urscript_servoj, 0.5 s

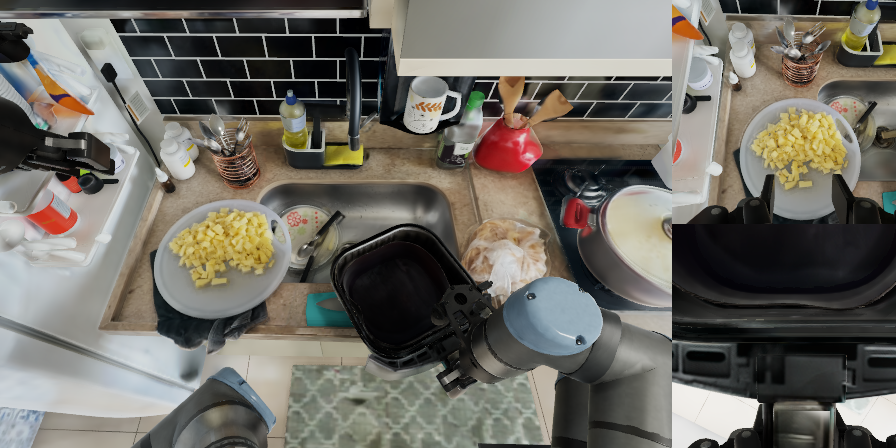R joints -22 -46 -151 -72 92 38, 187 -181 104, -2 3 -100, 49 -87 -3, 43. L joints -45 -53 -111 -86 70 41, 375 354 423, 47 -3 -88, -1 -100 3, 45. Camera 79 27 756, 53 2 -84, 2 -100 -1
servoj([-0.3902, -0.8071, -2.6309, -1.2570, 1.6052, 0.6620]) # right
rq_move(129) # right
servoj([-0.7935, -0.9323, -1.9350, -1.5062, 1.2137, 0.7084]) # left
rq_move(124) # left

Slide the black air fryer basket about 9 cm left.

servoj([-0.3470, -0.8641, -2.6039, -1.2257, 1.6044, 0.7052]) # right
rq_move(247) # right
